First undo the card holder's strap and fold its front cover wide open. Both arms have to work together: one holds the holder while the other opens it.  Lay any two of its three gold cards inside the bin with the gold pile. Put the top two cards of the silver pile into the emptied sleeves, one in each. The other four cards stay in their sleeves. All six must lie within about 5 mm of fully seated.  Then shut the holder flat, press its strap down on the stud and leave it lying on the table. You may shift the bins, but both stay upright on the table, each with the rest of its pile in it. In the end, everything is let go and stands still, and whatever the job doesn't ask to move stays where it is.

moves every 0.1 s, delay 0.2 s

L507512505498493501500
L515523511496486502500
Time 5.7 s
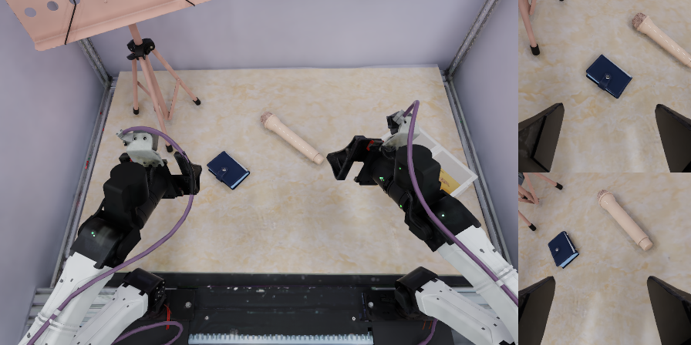C561 R543681356461533586587543523091 L450678350522537590596476486091

L515525512495485503500
L513529517495480503500
L506525521498474502500
L504516518501476501500
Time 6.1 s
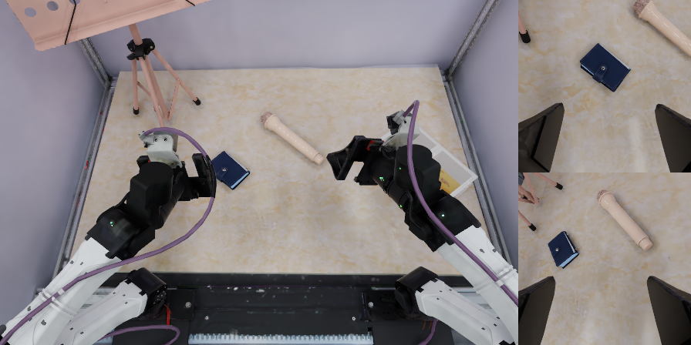C561 R543681356461533586587543523091 L457688352515547587598480494091

L510519518501476501500
L510518519501474501500
L508508517503477499500
L512506519504477499500
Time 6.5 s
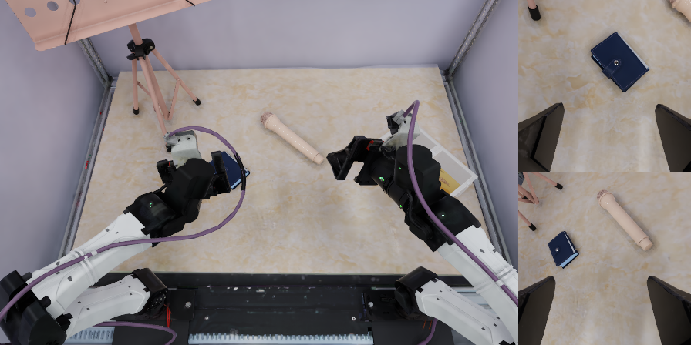C561 R543681356461533586587543523091 L461700356494553584598487515091

L512509518503475500500
L510507515503479501500
L511516514500478503500
L509518512500477503500
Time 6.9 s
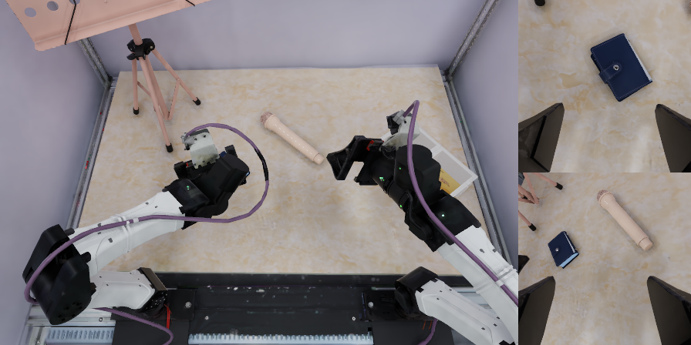C561 R543681356461533586587543523091 L467707362478555580594489533091

L508510512501480503500
L509516510500480505500
L504514506499481506500
L507511509500481506500
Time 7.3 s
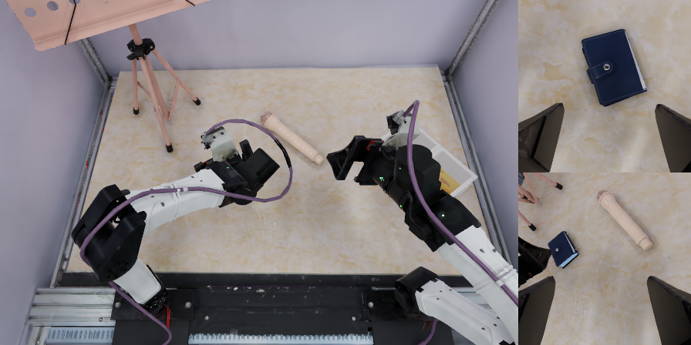C561 R543681356461533586587543523091 L472715366464559572586492550091

L501507504500487506500
L497504500500489507500
L496500500501491507500
L500499503501491506500
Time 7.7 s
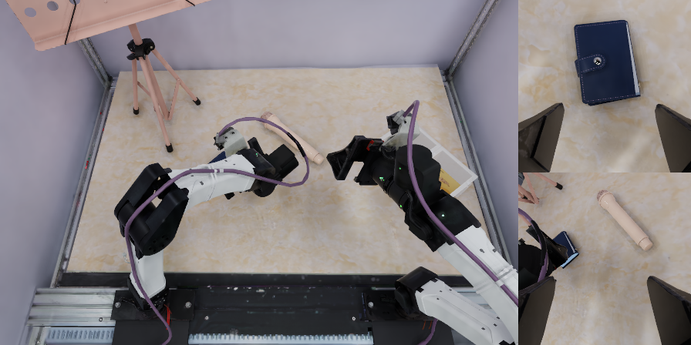C561 R543681356461533586587543523091 L476722369453561564578494563091

L499502502500493507500
L497500500500494508500
L497498500500495507500
L498498500500495507500
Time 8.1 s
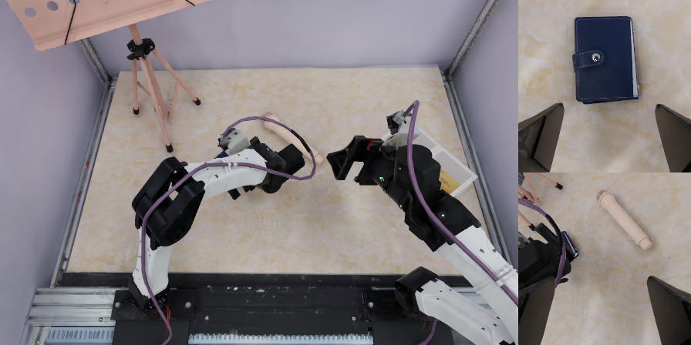C561 R543681356461533586587543523091 L478725371447561560572495569091

L497498500499496507500
L497498499499497507500
L495496498499498507500
L494494497499499506500
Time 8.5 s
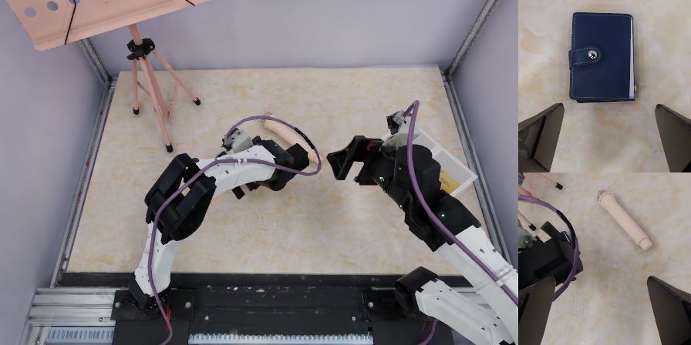C561 R543681356461533586587543523091 L479726372444560557568495573091

L494493497499500506500
L494493497499501506500
L495493497499501506500
L495493498499501506500
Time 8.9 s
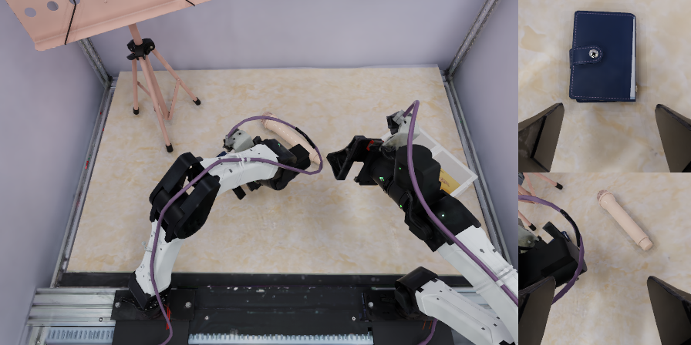C561 R543681356461533586587543523091 L479727372443560556567496574091

L496493498500501505500
L496495499500501504500
L497497499501501504500
L498497500
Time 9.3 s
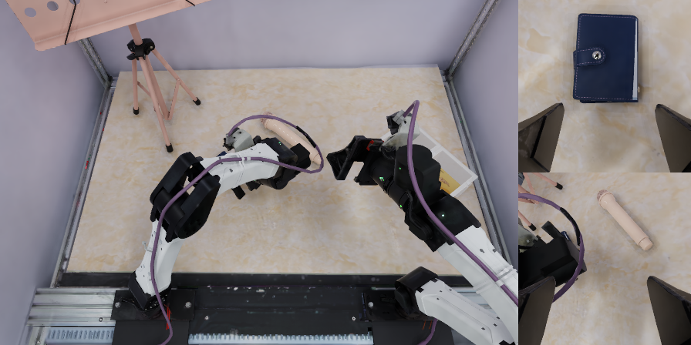C561 R543681356461533586587543523091 L478726371441559555568499574091

hold
hold
hold
hold
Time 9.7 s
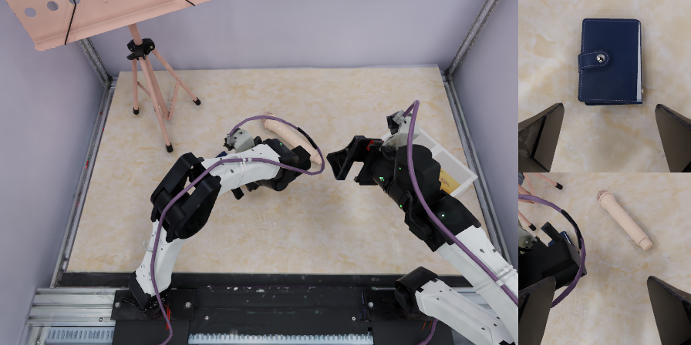C561 R543681356461533586587543523091 L477725371440557556568500573091

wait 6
L501513500
L501522500
L501527500
L496528500500500502500
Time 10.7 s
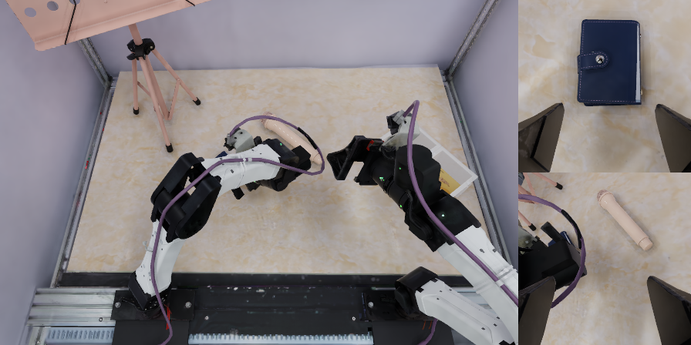C561 R543681356461533586587543523091 L478726372440557556568499573091

L494524502502500503500
L492520503503500504500
L492514503503500503500
L491511504504500504500
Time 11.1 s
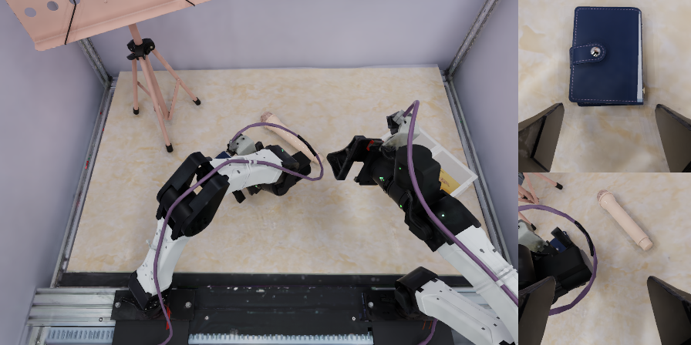C561 R543681356461533586587543523091 L478733372439556557568500573091

L490508505504499504500
L488508506504499505500
L487509505504499506500
L486509505504499506500
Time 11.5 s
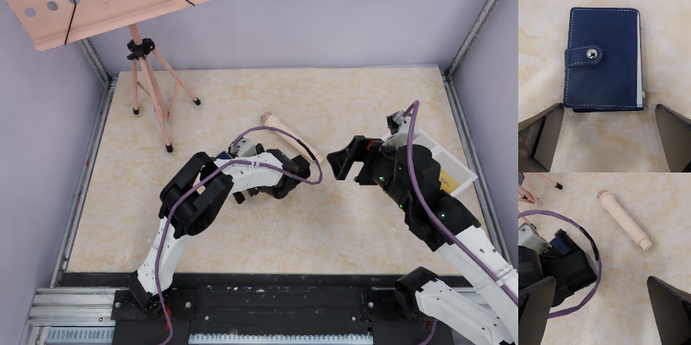C561 R543681356461533586587543523091 L477735373438552559569499573091

L487507504504499506500
L488506502502499504485
L490504501501499503485
L491503500500499502489
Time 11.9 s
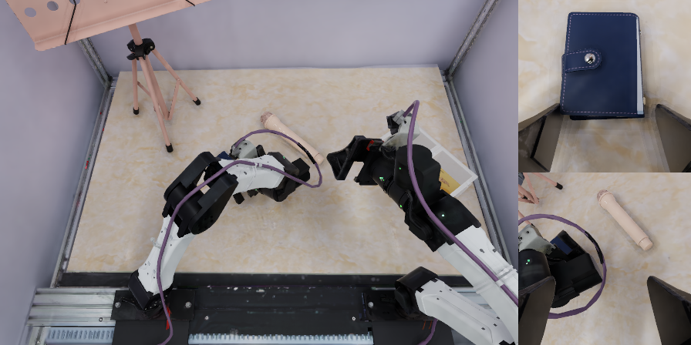C561 R543681356461533586587543523091 L476736374437547561569499572087

L491503500
L491503499
L492503499
L495502500500500501485
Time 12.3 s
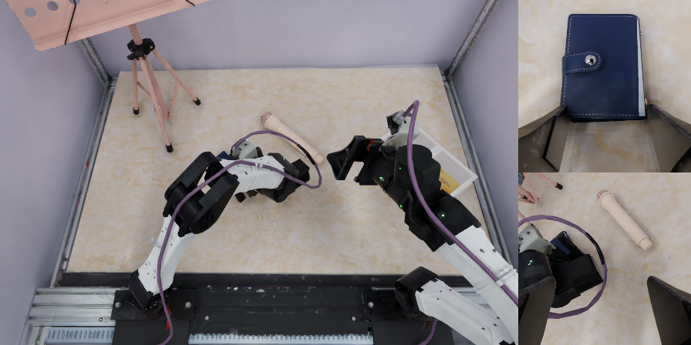C561 R543681356461533586587543523091 L476737374436546561569499572077

L497500499500500501485
L498500499499500501488
L499500499499500500488
L499500499499500500488
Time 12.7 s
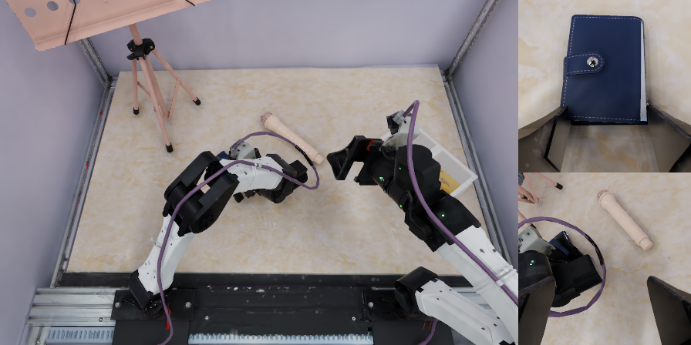C561 R543681356461533586587543523091 L475737375436545562569499573075

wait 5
L499493498
L500487497
L501486496499509500490
L503485494499517500490
L506486494500525499490
L517486500502529497490
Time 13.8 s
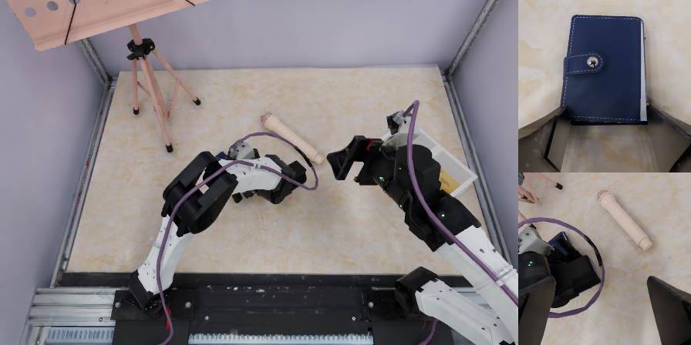C561 R543681356461533586587543523091 L471737372437545563572503570075

L526487507504531494490
L533487509504532493490
L537487509504534492490
L540487508504535491490
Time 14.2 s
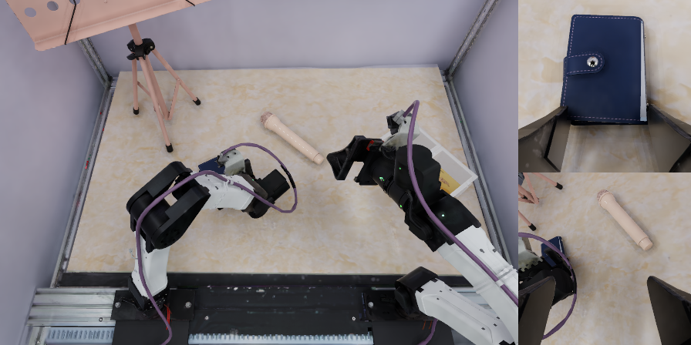C561 R543681356461533586587543523091 L467736368451546574586508551075

L541486507504536491490
L541486506503537491490
R489510502501493496494 L540486505503537491490
R478520504502486493494 L539486504503537491490
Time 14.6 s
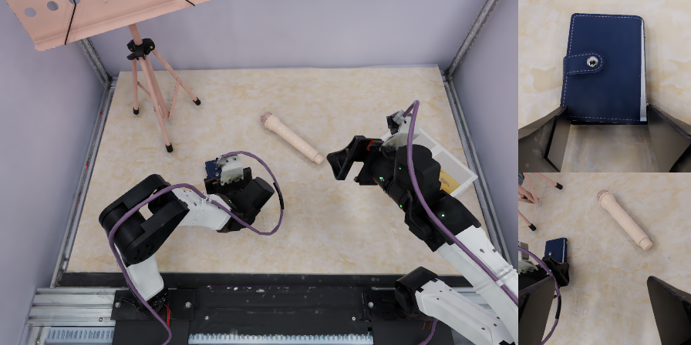C561 R543681356461533586587543523091 L469736366474548584596508526075

R469528506503480490488 L538485502503538492490
R462532508504477488492 L538485501503539492490
R459527508507475488488 L538484499503539493490
R458521508509474489493 L538484497503540492490
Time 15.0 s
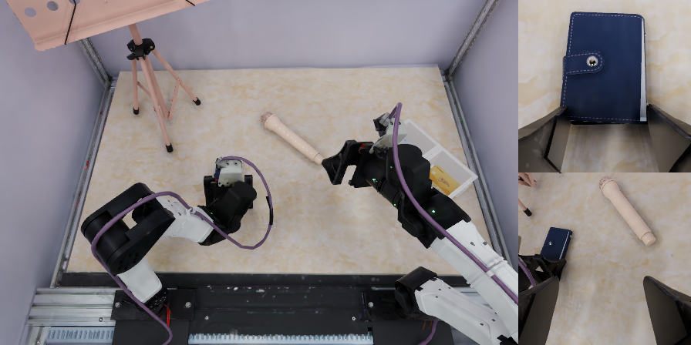C561 R538690357454540579587537532079 L472736365498550587600506499075

R459519508510473490488 L538484496503540493490
R459517508511473491493 L537484494503541492490
R459518508511473491488 L536486494504538493490
R458519508511473491493 L536488492504536493490
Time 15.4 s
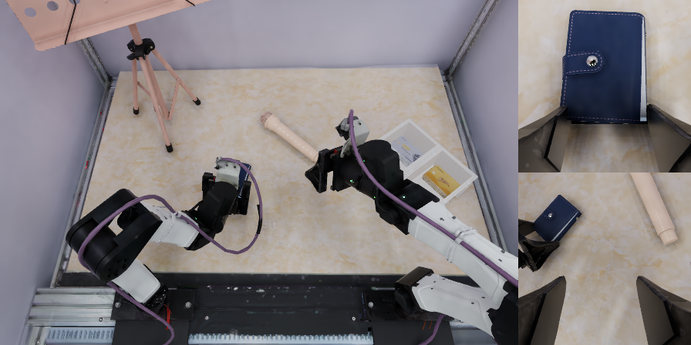C561 R527702359442546567581526553065 L474737364522552582596504472075

R457517508511473491488 L534493494505528493490
R456513510512472492492 L531499494504522493490
R455508512513472493488 L528498495504516494490
R455508513513472494493 L525498496503513495490
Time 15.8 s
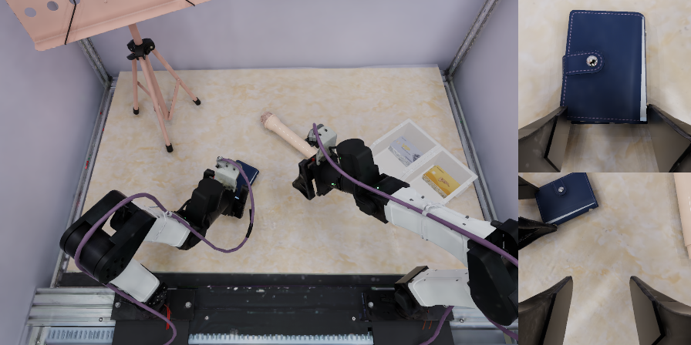C561 R517715359434554552569516571052 L476737363538551577589502454075

R455510512511473494489 L521498494501511496514
R455511511510474493493 L520498494501511496512
R466503508509480496495 L520498494500510496510
R469501507507487499500 L518497495506509493500
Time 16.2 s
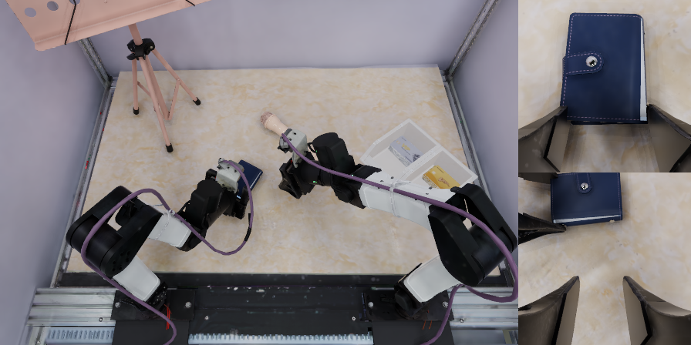C561 R506722363428558538551507586040 L478737363542549576587501451086

R473502505505492500500 L515497495510507491500
R471504507504495501500 L511496495513506490500
R475500507504496502500 L510496496510505492500
R479496509505498503500 L509496496506505495476
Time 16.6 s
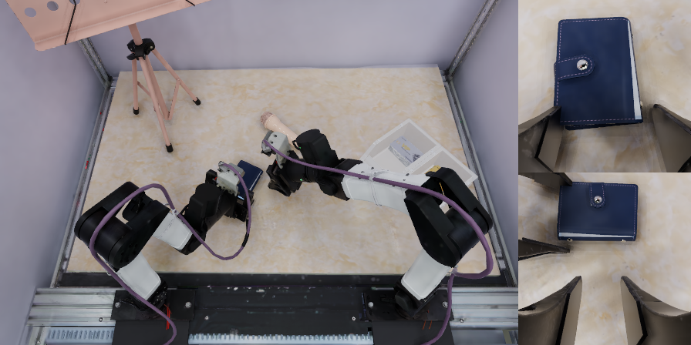C561 R499726364426560532542503591039 L480737363548540578585500448086

R480492511505499503500 L509496496503505498476
R479491512506499503500 L508497496501504499483
R479494511505500503500 L508497497501503499486
R482495509504500503500 L508497497501503499486
